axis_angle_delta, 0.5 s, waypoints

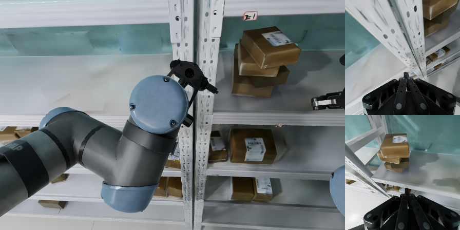R 441 -343 125, 69 13 -72, 19 -98 0, 0. L 442 19 100, 69 3 -73, -39 -83 -40, 0. Camera 30 -30 514, 68 8 -73, 5 -100 -6

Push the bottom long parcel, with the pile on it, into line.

right position: 0.8 0.1 -0.8; rotation: 0.16 -0.84 0.52 2.6
left position: 0.8 -4.2 -0.7; rotation: 0.70 -0.40 -0.59 4.4; gripper: 0.0
